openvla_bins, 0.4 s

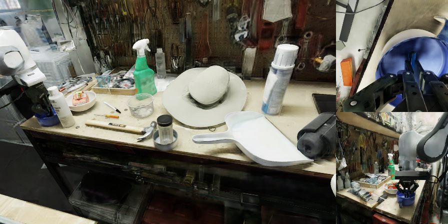R -499 18 796, 11 82 56, -12 -55 83, 9. Camera 453, -6 -83 -56

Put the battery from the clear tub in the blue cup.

128 129 128 128 128 128 0
